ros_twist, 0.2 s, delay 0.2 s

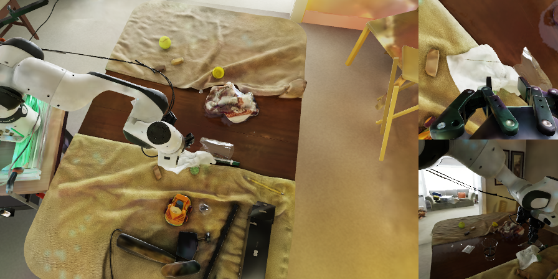R 715 -214 145, 14 28 -95, 83 49 27, 47. Camera 785 -743 1252, 3 46 -89, 100 -7 0

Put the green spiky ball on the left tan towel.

twist: {linear: {x: 0.054, y: -0.055, z: -0.164}, angular: {x: 0.29, y: 0.03, z: -0.55}}
gripper: {position: 0.047}
